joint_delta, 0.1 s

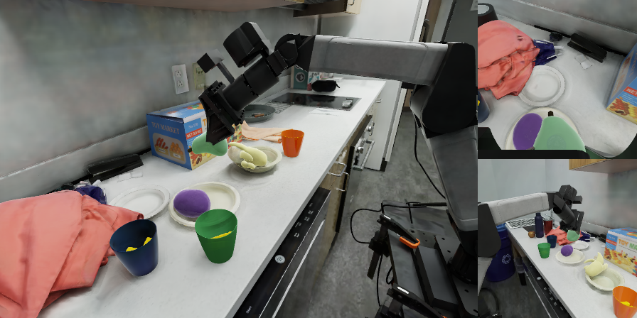R joints 1 118 124 -43 -11 -10, 550 32 173, 79 20 -58, 27 -96 4, 53. Camera 288 473 374, 37 -81 -45, -92 -39 -5

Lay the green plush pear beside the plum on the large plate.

R505545404580558566489
